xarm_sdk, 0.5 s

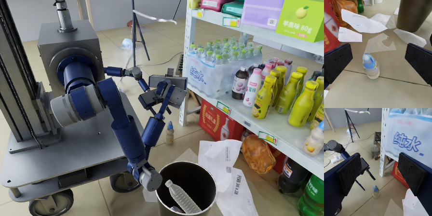R 411 -12 523, 52 79 -34, 84 -55 0, 57. L 421 124 214, 24 -83 -51, -96 -28 0, 86. Camera 6 -865 998, 31 76 -56, 93 -38 0
right.set_servo_cartesian([410.7, -11.9, 523.3, 179.5, -70.2, 57.4])
right.set_gripper_position(565)
left.set_servo_cartesian([421.5, 124.4, 214.3, 179.5, -59.7, -73.3])
left.set_gripper_position(850)

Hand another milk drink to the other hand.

right.set_servo_cartesian([410.8, -12.0, 523.2, 179.4, -70.2, 57.4])
right.set_gripper_position(554)
left.set_servo_cartesian([429.5, 98.4, 335.2, 180.5, -59.7, -95.4])
